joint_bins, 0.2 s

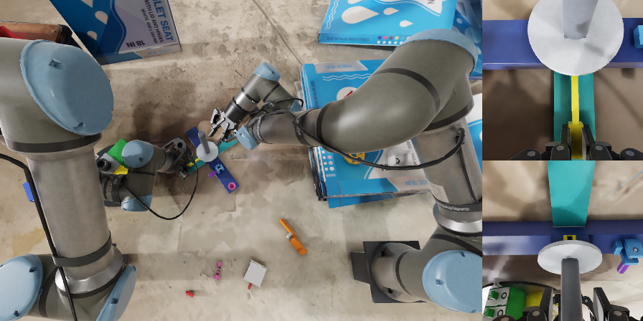R joints -44 -144 -92 -23 135 105, 449 91 119, -42 58 -71, -81 -58 0, 40. L joints -97 -135 -144 22 78 46, 366 209 40, 18 -25 -95, -81 -58 0, 13. Camera 75 7 945, 33 -1 -94, -1 -100 1

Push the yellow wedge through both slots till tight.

128 128 128 128 128 128 116 127 129 129 126 128 127 0
